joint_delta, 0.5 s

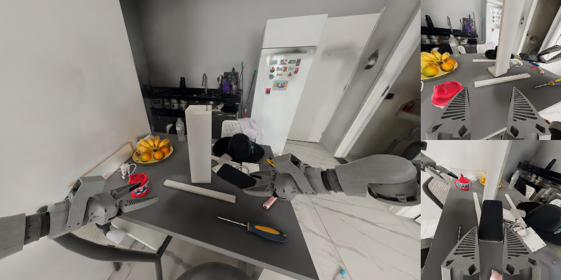R joints -112 -70 64 -150 60 -42 22, 398 -141 139, 53 58 -61, 82 -53 21, 73. L joints 108 29 -57 -147 -47 38 -41, 373 277 118, 73 -52 -44, -56 -83 5, 119. Base. Camera 39 26 524, 89 -1 -46, 0 -100 0

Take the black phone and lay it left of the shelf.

R309478710490340597735459 B500500500
